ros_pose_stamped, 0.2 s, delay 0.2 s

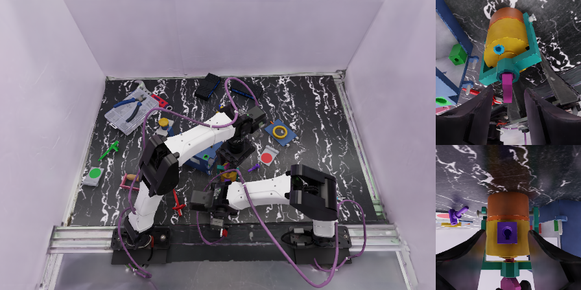R 175 8 59, 50 -7 -86, 16 99 2, 48. L 220 4 129, 1 -1 -100, -70 -71 0, 34. Camera -178 29 962, 50 1 -87, -1 -100 -1
right_pose: {position: {x: 0.1745, y: 0.0085, z: 0.0585}, orientation: {x: 0.081, y: 0.962, z: -0.014, w: 0.260}}
right_gripper: {position: 0.0479}
left_pose: {position: {x: 0.2200, y: 0.0037, z: 0.1293}, orientation: {x: 0.925, y: -0.379, z: 0.008, w: 0.005}}
left_gripper: {position: 0.0344}

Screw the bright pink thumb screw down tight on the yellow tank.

right_pose: {position: {x: 0.1743, y: 0.0064, z: 0.0555}, orientation: {x: 0.076, y: 0.963, z: -0.019, w: 0.258}}
right_gripper: {position: 0.0486}
left_pose: {position: {x: 0.2212, y: 0.0036, z: 0.1258}, orientation: {x: 0.926, y: -0.378, z: 0.006, w: 0.004}}
left_gripper: {position: 0.0346}
